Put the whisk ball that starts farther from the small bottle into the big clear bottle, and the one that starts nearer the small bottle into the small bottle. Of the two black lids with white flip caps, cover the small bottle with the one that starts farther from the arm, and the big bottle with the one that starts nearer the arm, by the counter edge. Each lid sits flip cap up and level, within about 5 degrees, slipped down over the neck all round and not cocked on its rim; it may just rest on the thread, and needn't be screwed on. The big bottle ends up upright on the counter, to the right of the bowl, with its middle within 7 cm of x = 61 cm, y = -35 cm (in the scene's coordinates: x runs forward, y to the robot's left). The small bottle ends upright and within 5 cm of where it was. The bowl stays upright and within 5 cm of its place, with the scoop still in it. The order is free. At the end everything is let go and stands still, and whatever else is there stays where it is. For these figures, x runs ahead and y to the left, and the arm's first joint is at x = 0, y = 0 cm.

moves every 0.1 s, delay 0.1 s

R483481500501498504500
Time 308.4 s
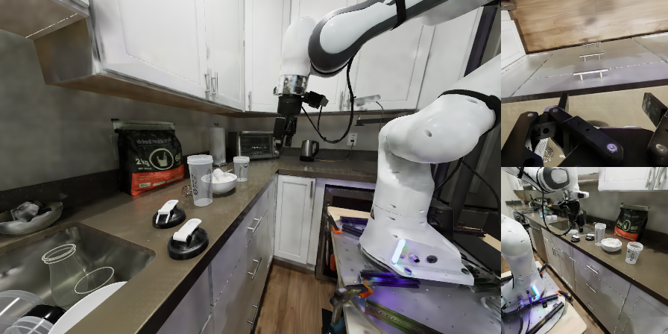C513 R529514386494599512448508415088e642430330

R467463499502495508500
R450451499502493511500
R441447498502492512500
R440458498501492510500
R441469499500492508500
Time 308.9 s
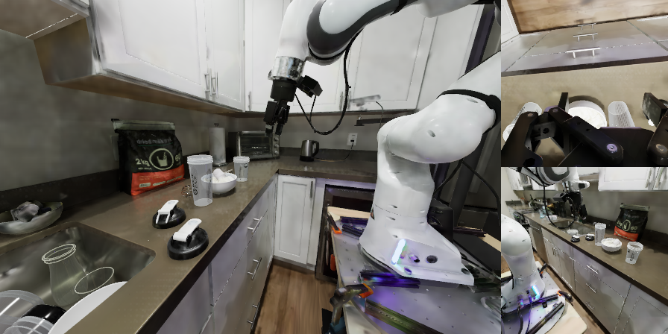C513 R518501386482597515452505413088e641429332

R444478499500493507500
R446485500500493506500
R451488499500494506500
R456490499500495505500
R463491499500495504500
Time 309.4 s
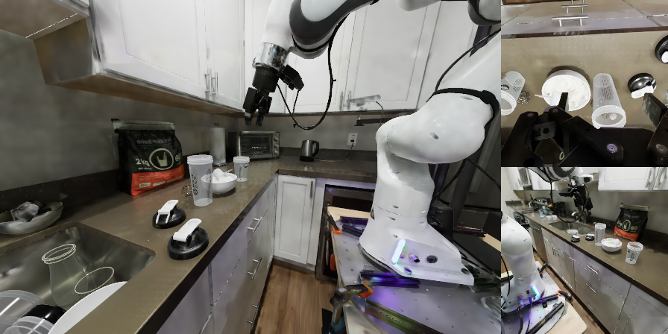C513 R501495386473595515457502410088e633424337

R468492499500496504500
R476493499500497503500
R479494498500497503500
R482494498500497503500
R482494498500497503500
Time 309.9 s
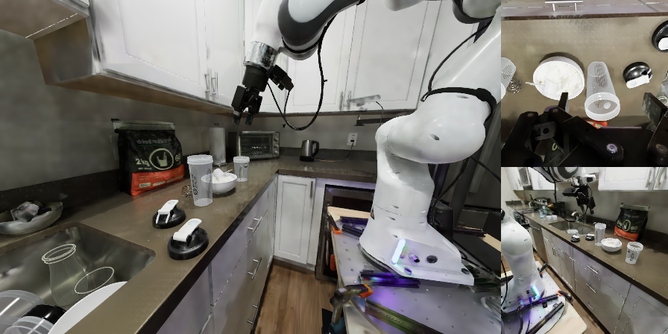C513 R493494386469594515460501408088e627422340

R482495498500497503500
R482495498500497503500
R482495498500497502500
R485495499500497502500
R488495499
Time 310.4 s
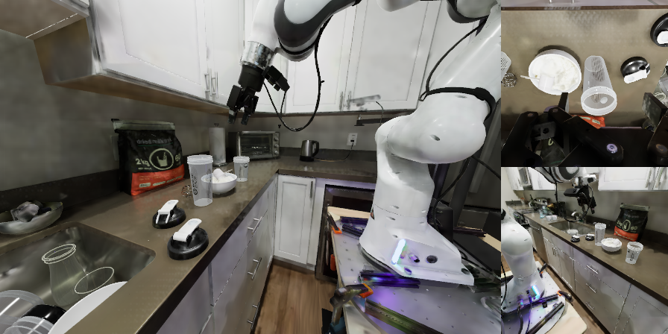C513 R489493385467593515461501408088e625421341

R491495499
R492495499
R493495498
R494496499
R496498499
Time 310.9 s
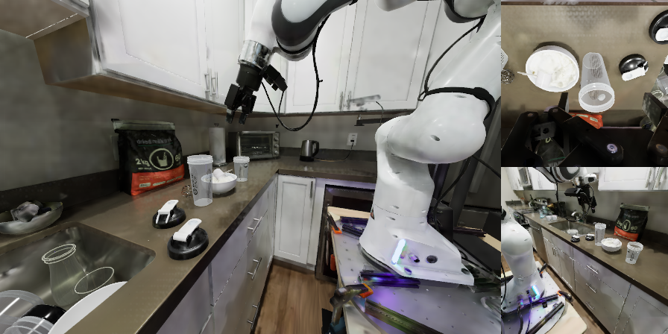C513 R487493385466593514463500407088e624421341

R498500500
hold
hold
hold
hold
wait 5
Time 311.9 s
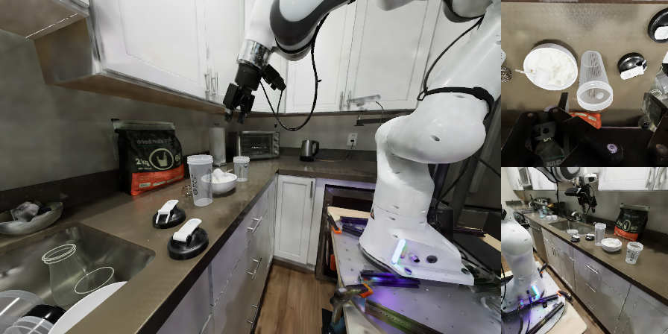C513 R486492385465593514463500407088e623420341

hold
hold
R487505500498500496488
R474511500497500493488
R462517501496500490491
R455522501495501487488
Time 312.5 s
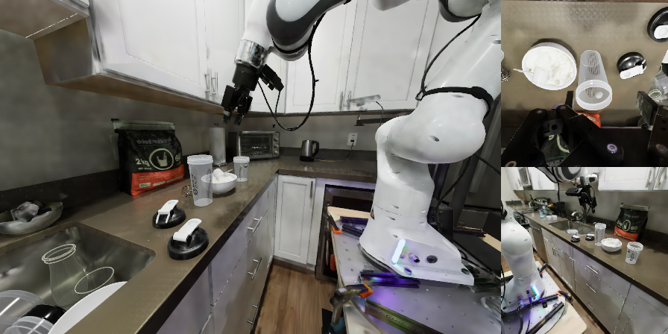C513 R483493385467593513464500407076e619420342

R451525502494502485489
R451524502494502485489
R450524503494503485492
R452522503494503485493
R456520503495503486493
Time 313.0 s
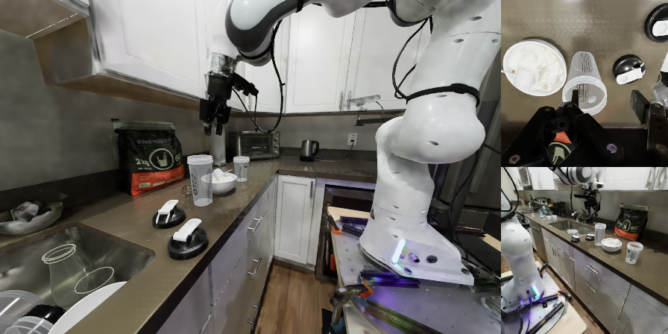C513 R468502385480598506466499406062e596418350

R465515503497503488500
R471514502498503490500
R477511502499504491500
R482510501500504491500
R485508501500503492500
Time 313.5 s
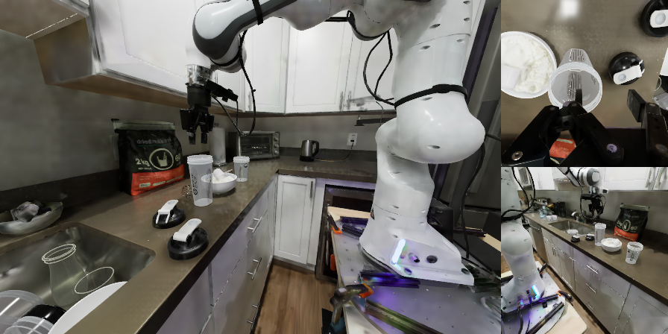C513 R456508385491600501466497406058e578422357

R488507502501503493500
R490506502501503494500
R492505502502503494500
R493505501502503494500
R494505501502503494500
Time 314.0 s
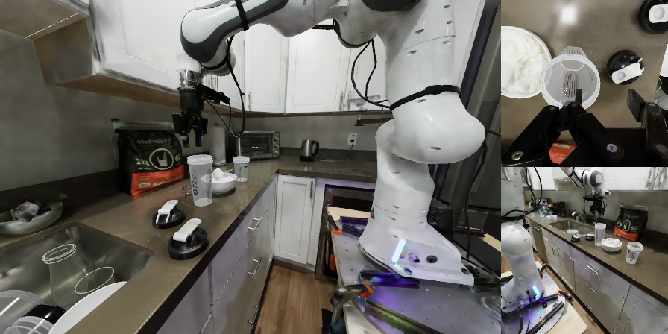C513 R451511385495600498465496406058e570425360

R495504501502503494500
R498503501503503495500
R500501501503503495500
R502500500503503496500
R502499500503503496500
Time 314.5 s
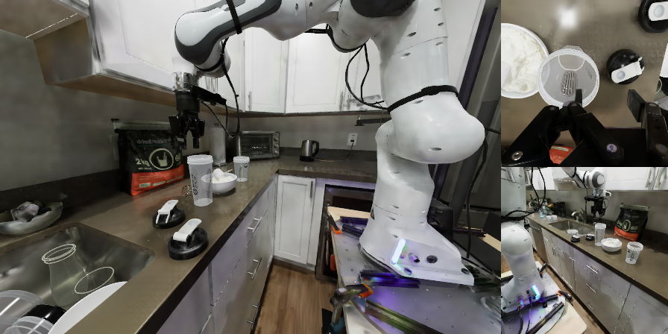C513 R449512386497600497466496406058e567427361

R503500500503503496500
R502500500503503497500
R501501500502502498500
hold
hold
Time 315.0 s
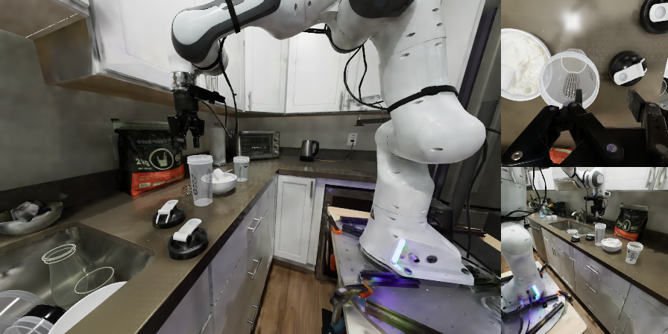C513 R449512385500600500463500407058e566428361

R501500502
hold
hold
hold
hold
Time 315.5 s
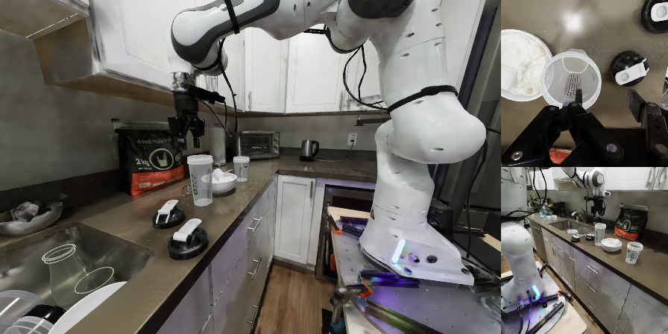C513 R449512386501600500462500407058e566428361

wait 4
R501510500
R501518500
R501525500
R500528501
R499526501
R499522501
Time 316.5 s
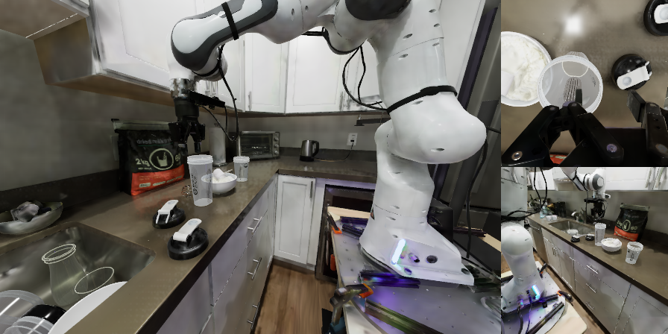C513 R450517386502600499462500407058e564428361

R499517501
R499513501
R499512501
R499513501
R499514500
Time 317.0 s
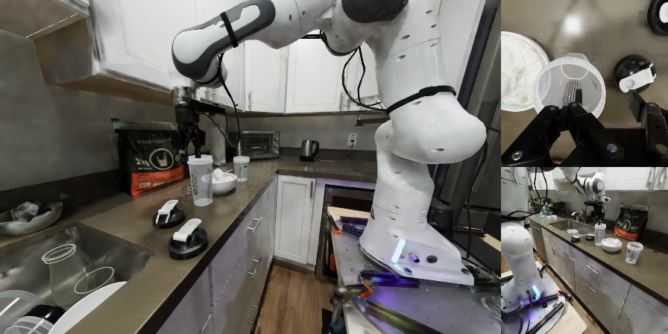C513 R450522386502600499462500407058e563429362

R499513500
R499510501
R499507501
R499505501
R499505501
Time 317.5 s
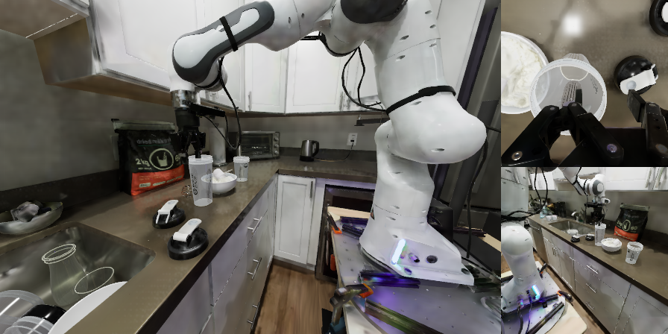C513 R450524386502600499462500407058e563429362

R499505501501499502460
R501504501501499502460
R501503500501500501460
R502500500500500501460
R502498500500500501464
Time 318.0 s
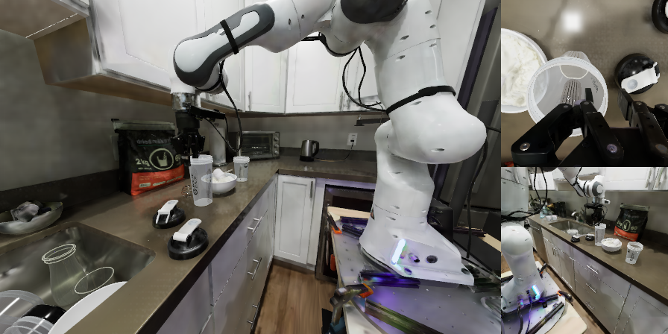C513 R449526386501600500463500407031e563429362

R502497500500500500474
R503497500500500500483
R503497500500500500493
R502499499500500500495
R502499499500500500495
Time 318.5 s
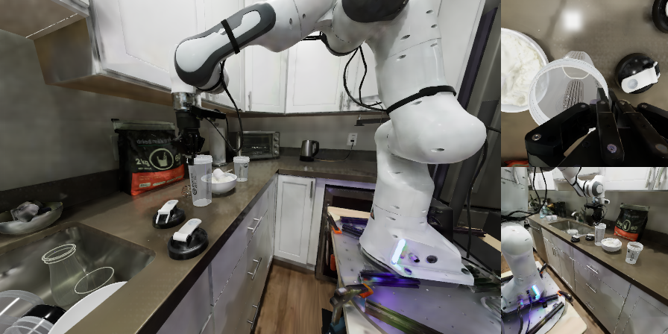C513 R449526386500600500463500407005e564429362

R501500499500500500495
hold
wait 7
R499495500
R500491500
R516478495
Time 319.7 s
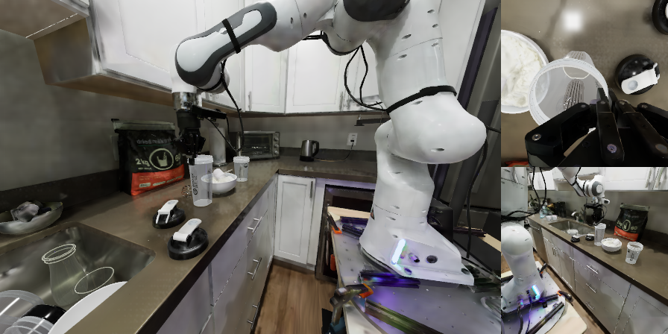C513 R450525386500600500463500407005e565428361

R533466490
R550456489
R562450489
R567449495
R569451502
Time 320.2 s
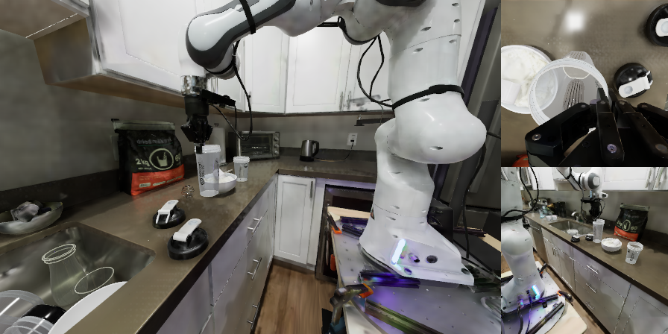C513 R460513384499600502462502407005e576423357

R567455513
R564459521
R555465525
R546471527497499499495
R538476525497499499495
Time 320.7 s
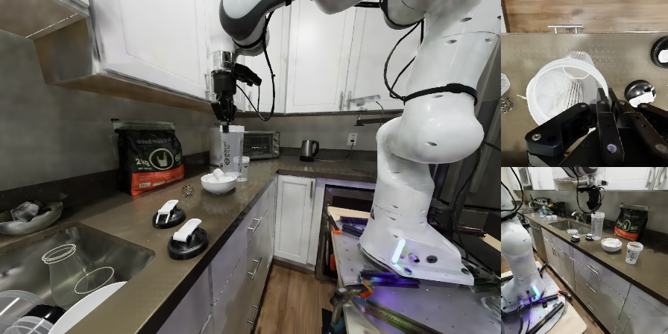C513 R482497391499600503462502408005e595418352

R533479527497499499495
R530480529498498499495
R528480530498498499495
R526480534
R525480537
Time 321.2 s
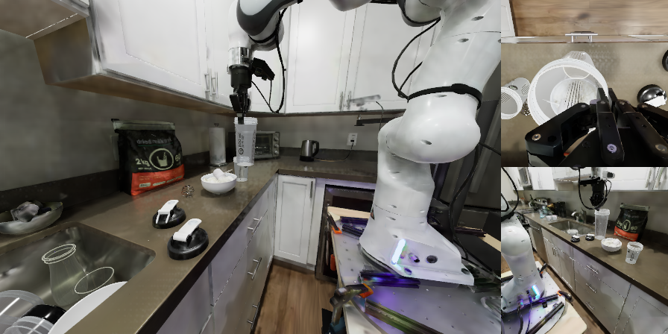C513 R493489403499600502462502408005e603418350

R523480539
R521480542
R519479544
R517480544
R515482546499499497495
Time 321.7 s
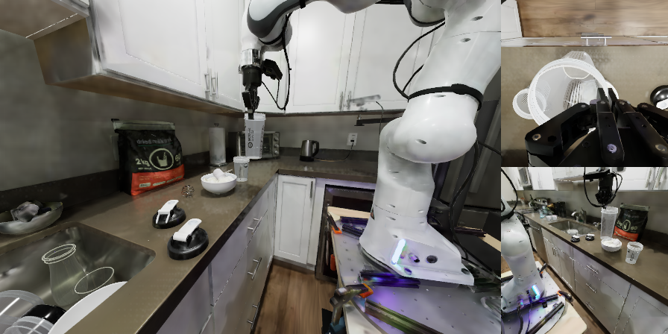C513 R503484417498600502462501408005e605418351

R513484548499499497495
R510487549499499497495
R508491552500498497495
R506494554500498496495
R505496553499498496495
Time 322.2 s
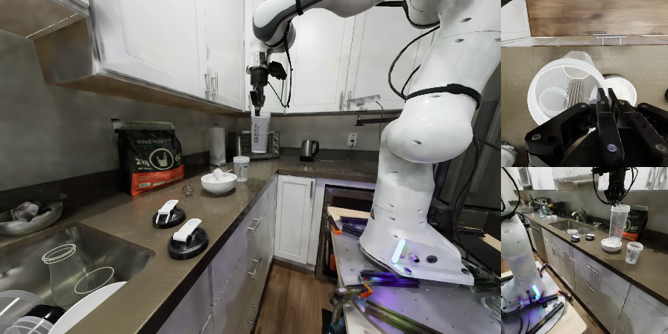C513 R509480432498600502461501408005e603418354

R502500554499499496495
R500503555499499497495
R498505554499499497495
R494510553499498497495
R490514553
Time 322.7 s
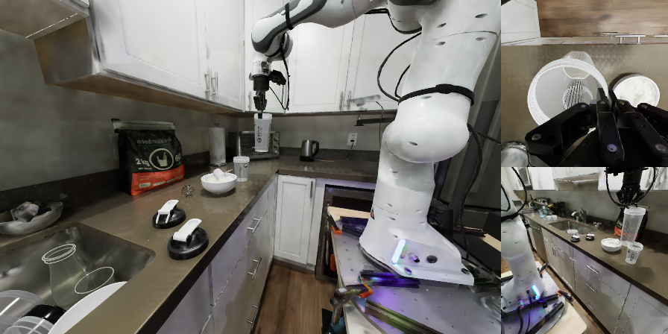C513 R513482449500600503461502408005e596419360

R486517552
R482521551
R479525550
R478526547
R475529545
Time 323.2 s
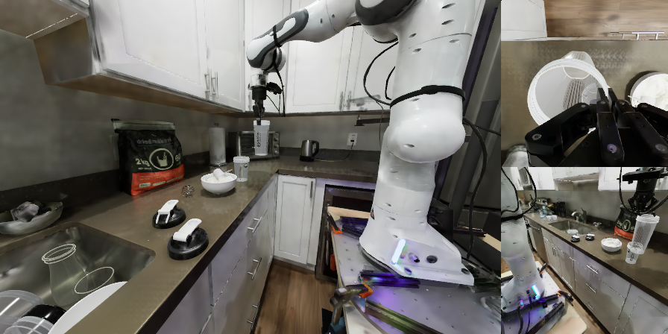C513 R512490465502600502462503408005e586422369

R474531543
R473532541
R472534539
R471536537
R471536535
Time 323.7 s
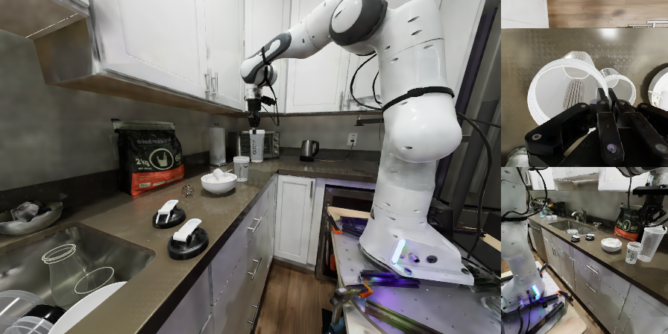C513 R506502476502600502462503408005e577427378

R471535532
R472533530
R473530527
R475526523
R478519519
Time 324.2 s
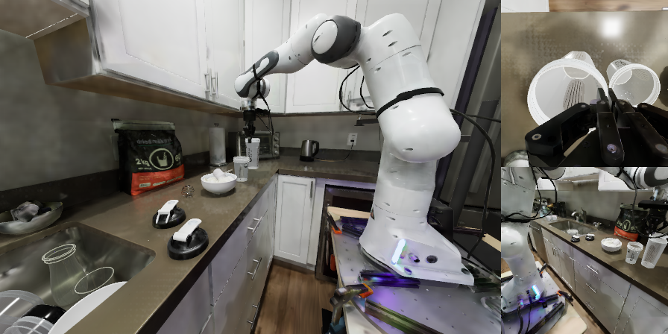C513 R500515484503600502462503408005e569434385

R483517514
R486515511
R488514508
R489513507
R490513506
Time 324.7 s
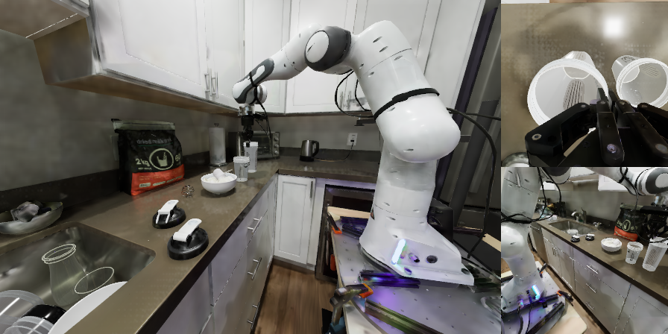C513 R498521487503600503462504408005e566438388

R490514505
R491511504
R491512504
R492513503
R492511503
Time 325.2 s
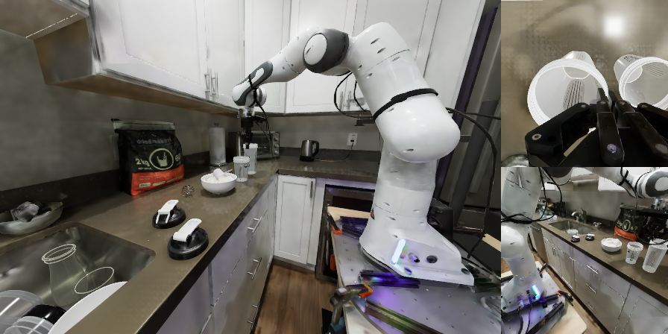C513 R497523487503600503462504408005e565438389

R492510502
R493507502499499502495
R493506502499499502495
R493506502499499502495
R493506501498499502535
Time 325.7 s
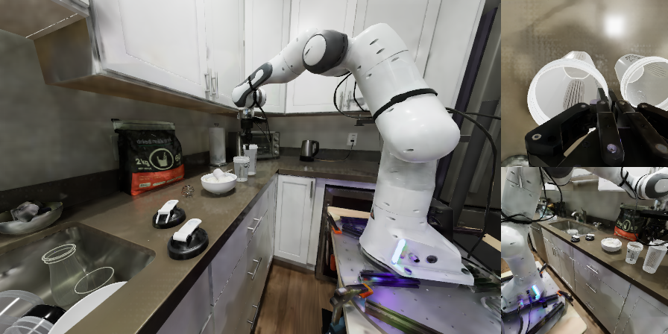C513 R497524488503600503462504408005e565439389

R494505501499499502535
R496504502499499501533
R497502502499499501523
R498501502500499500514
R498500502500500500505
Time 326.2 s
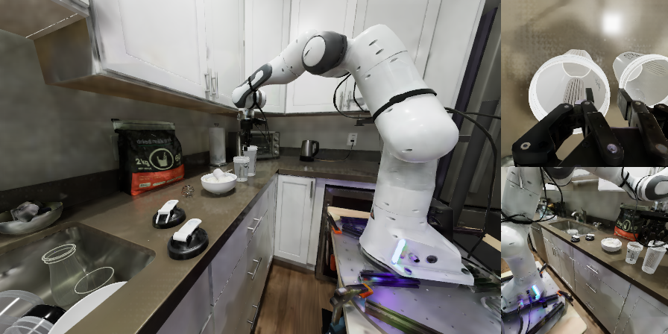C513 R496526488501600502463502407037e565439390

R498499502
R499499501
hold
hold
hold
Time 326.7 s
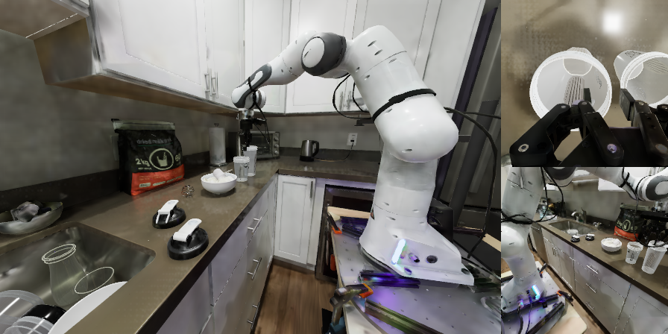C513 R495526488501600502463502407040e564440390

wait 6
R501485499
R500471499
R499466499501500500500
R497467498502499499500
R492476492503499499508
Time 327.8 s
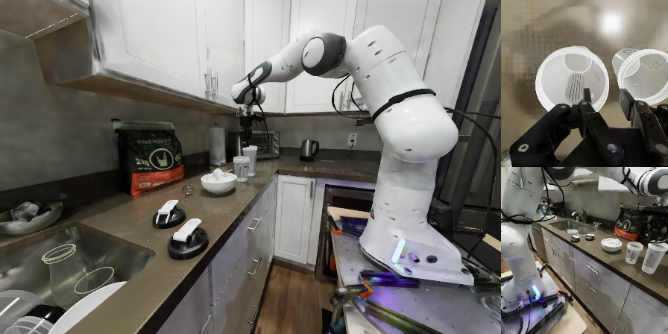C513 R494520488500600502463502407040e564440390

R487483487505498498508
R478496479507498497518
R471505474508498496512
R468512473510497497509
R468520474511497497512
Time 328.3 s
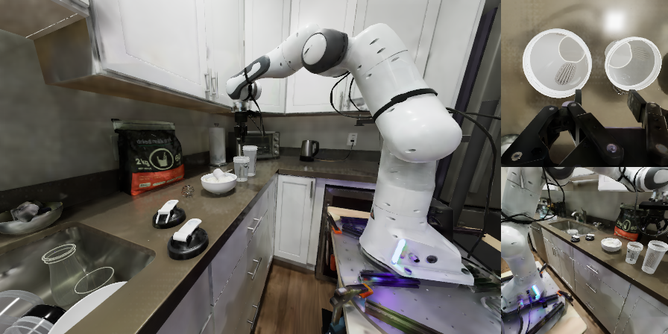C513 R487516484502600506466506406059e563439388

R471526475511497498511
R474528477510497498511
R478532480511497499509
R480536483511497500507
R481538484512497500505
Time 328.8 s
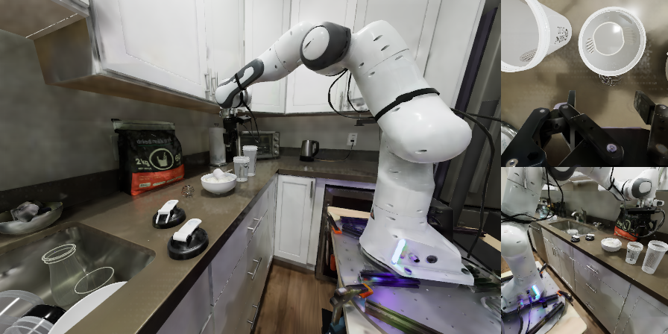C513 R474525475504599516471517406075e558440383

R486539487511497500500
R490535489510497500500
R494530492508498500500
R497524495507498500500
R499518497507498500500
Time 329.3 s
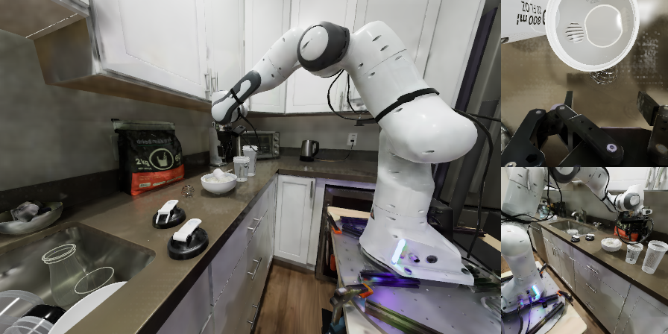C513 R468539470504597525474525407078e554441381

R499514498506498500500
R500511498506499500500
R500509498505499499500
R501509498505499499500
R501509499505499498500
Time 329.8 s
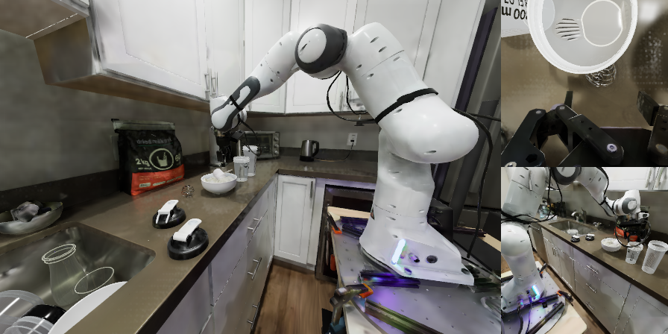C513 R467544469504596528476528407078e553443380

R501510499505499498500
R501508500504499499500
R501505500504499499500
R501502502504499500500
R501500502504499500500
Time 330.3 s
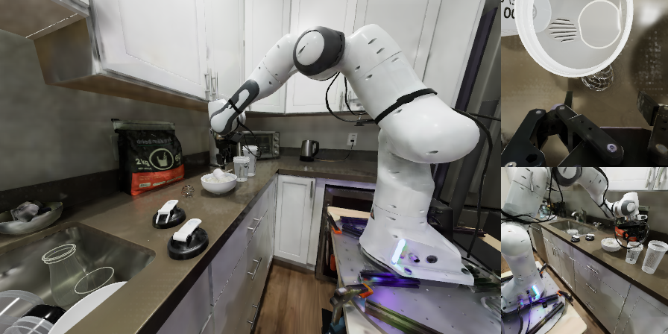C513 R467547469506596529477530407078e551444380

R500499502504499500500
R500499501504499500500
R501500500503499500500
R501501499
R502501499
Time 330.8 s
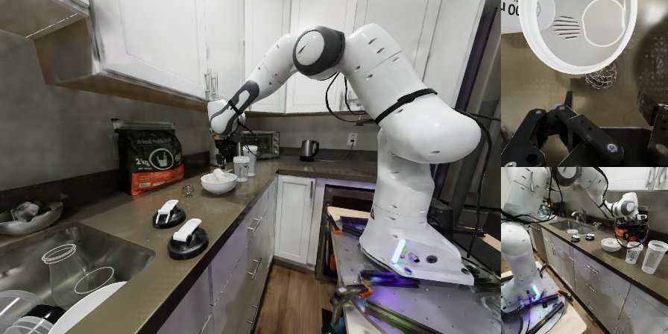C513 R466547469506595532478532408078e551444380

R503499499
R502498499
R502498499
R501497498
R501497498
R504511501498500496500
R507522504496500492500
R508531506495500489500
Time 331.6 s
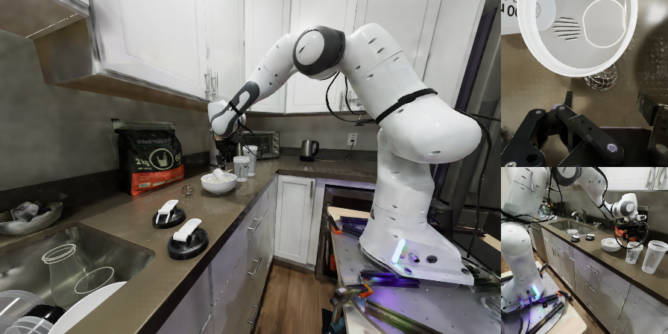C513 R467548469507594532478533408078e551444379

R506534509495500489500
R500526511496499491500
R497523512497498493500
R496519512497498493500
R497516511496498494500
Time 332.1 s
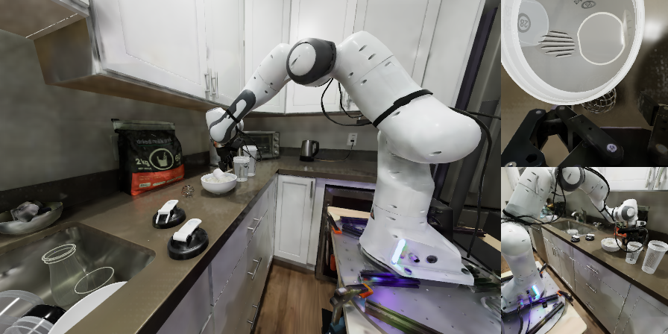C513 R471557470516594529479532408078e547449382

R497515510496498494500
R497514509496498495500
R496514508496498495500
R496514507496498496500
R496515507496498496500
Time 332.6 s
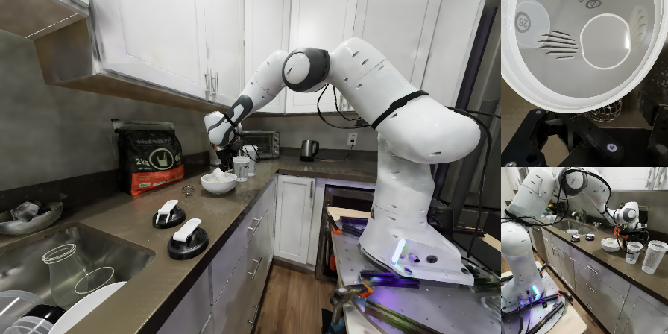C513 R472560472521594528481532407078e545453383

R496513506496498497500
R495510505497498498500
R495507504497498498500
R495506503497498498464
R495505503497498498464
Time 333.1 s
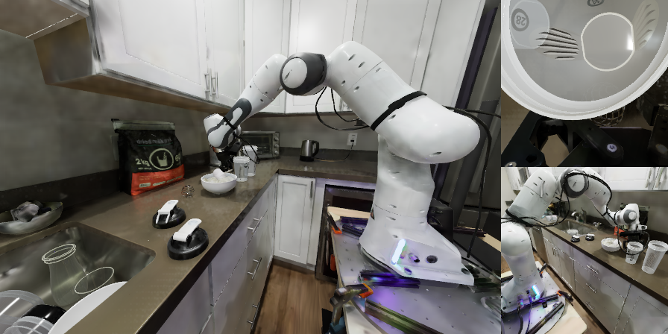C513 R472563472522593528481532407076e544455384

R495505503497498498466
R494505503497498499476
R493502503498499501486
R494501502498500501491
R495501500499500501491
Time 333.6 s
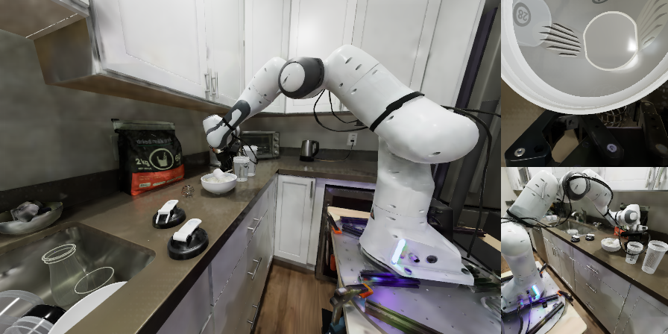C513 R472564473524594526484530406050e543457386

R497501499499500501491
R498501498
R499501498
R500501498
R500501498
